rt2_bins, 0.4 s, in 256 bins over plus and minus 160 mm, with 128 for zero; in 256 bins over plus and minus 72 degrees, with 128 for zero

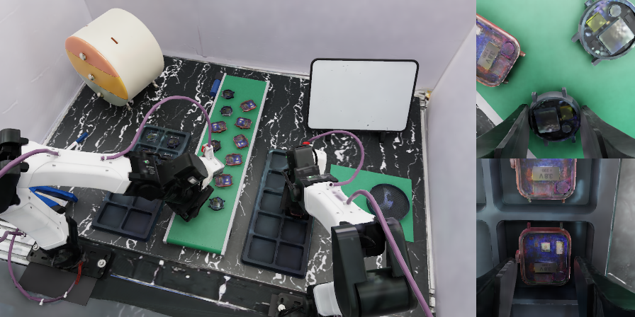R 260 -218 27, 48 -1 -88, 0 -100 1, 44. L 182 50 47, 41 -27 -87, -54 -84 1, 36. Camera -192 -159 888, 54 13 -83, 23 -97 0

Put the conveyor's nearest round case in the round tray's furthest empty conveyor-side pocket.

0 127 127 162 128 129 128 101 132 155 159 126 127 137 190
